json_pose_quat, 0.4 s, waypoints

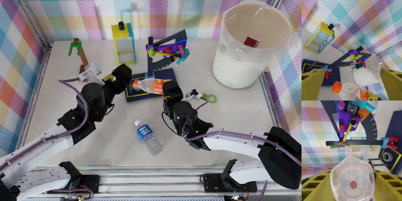R 308 -62 228, 96 28 -10, -9 -6 -99, 53. L 313 110 321, 95 -30 -11, -11 -64 76, 90. Camera -166 -6 948, 50 1 -87, -1 -100 -1
{"right": {"position": [0.308, -0.062, 0.228], "rotation": [0.529, -0.600, 0.437, -0.412], "gripper": 0.053}, "left": {"position": [0.313, 0.110, 0.321], "rotation": [0.370, 0.714, 0.209, 0.556], "gripper": 0.090}}

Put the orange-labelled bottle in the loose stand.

{"right": {"position": [0.353, -0.017, 0.229], "rotation": [0.640, -0.525, 0.441, -0.347], "gripper": 0.046}, "left": {"position": [0.316, 0.098, 0.289], "rotation": [0.423, 0.651, 0.333, 0.535], "gripper": 0.091}}
